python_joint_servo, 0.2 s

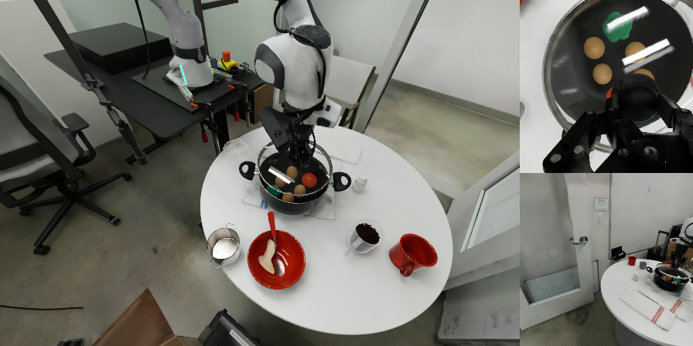R joints -28 41 15 -111 -3 148 -72, 588 -117 192, -3 14 -99, -84 53 9, 46. Camera 775 -556 631, -40 53 -75, 79 61 1
arm.servo_j([-0.487, 0.710, 0.254, -1.939, -0.057, 2.581, -1.248])
arm.gripper.move(0.046)

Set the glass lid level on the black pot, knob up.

arm.servo_j([-0.481, 0.742, 0.247, -1.919, -0.063, 2.601, -1.246])
arm.gripper.move(0.006)
